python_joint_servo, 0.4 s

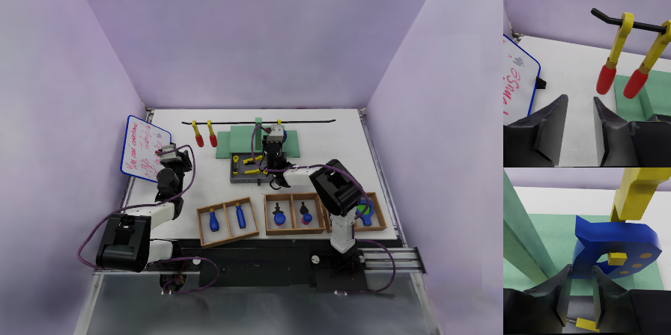R joints 36 113 59 40 35 8, 473 -70 113, 98 1 -20, 1 -100 -1, 22. L joints -6 75 18 58 -10 -8, 378 288 175, 100 6 3, 5 -99 14, 30. Camera -165 7 950, 52 1 -86, 0 -100 -1
right.servo_j([0.631, 1.977, 1.035, 0.702, 0.609, 0.140])
right.gripper.move(0.022)
left.servo_j([-0.107, 1.300, 0.313, 1.019, -0.168, -0.137])
left.gripper.move(0.030)

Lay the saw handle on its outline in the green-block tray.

right.servo_j([0.630, 1.927, 1.053, 0.635, 0.609, 0.142])
right.gripper.move(0.000)
left.servo_j([0.232, 1.104, 0.148, 0.904, 0.198, -0.339])
